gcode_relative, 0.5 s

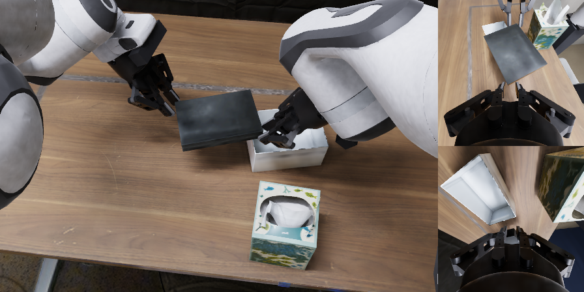R 545 -70 148, 10 55 -83, -97 22 2, 24. L 602 137 137, -14 -53 -83, -98 21 3, 25. Camera 88 -16 796, 54 5 -84, 10 -100 0

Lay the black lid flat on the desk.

T1 G91 G1 X-1.0 Y53.4 Z-11.1 A-3.3 B0.6 C3.1 S24.4
T2 G91 G1 X-12.0 Y54.0 Z-9.8 A3.0 B-0.7 C3.1 S25.1
